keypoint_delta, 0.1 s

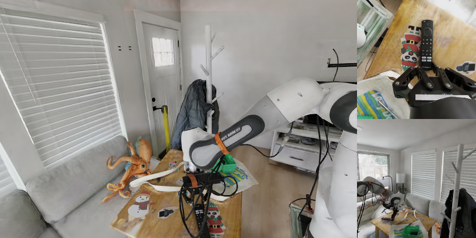R 50 602 477, 5 95 -31, -99 2 -11, 37. Camera 619, -2 36 93, 100 6 0

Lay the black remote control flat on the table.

R497501492461498492535497499
